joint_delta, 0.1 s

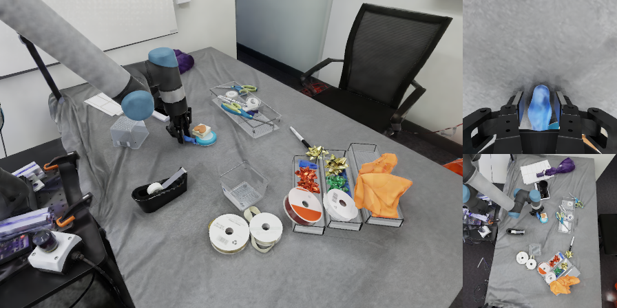R joints -194 -61 118 -149 -93 -138, 546 -8 23, 3 -5 -100, 83 56 -1, 34. Camera 286 -715 599, 40 62 -68, 82 -57 -4

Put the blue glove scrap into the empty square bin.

R500501500500500500497
